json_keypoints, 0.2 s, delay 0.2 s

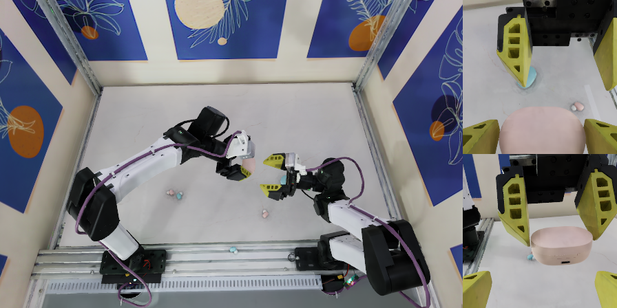R 206 -106 201, 19 98 0, 98 -19 0, 76. L 234 -58 216, -7 -81 -59, -99 12 -4, 59. Camera -179 -9 961, 52 0 -86, -2 -100 -1
{"right": {"points": [183.6, -223.8, 201.1, 159.3, -96.9, 201.5, 253.3, -115.0, 201.1]}, "left": {"points": [242.1, 38.4, 286.8, 194.4, -53.6, 214.4, 273.3, -62.9, 217.9]}}

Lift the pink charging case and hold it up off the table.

{"right": {"points": [183.6, -223.8, 201.1, 159.1, -96.9, 201.5, 253.4, -115.0, 201.3]}, "left": {"points": [234.5, 36.7, 296.0, 181.1, -53.8, 227.4, 253.2, -66.6, 227.2]}}
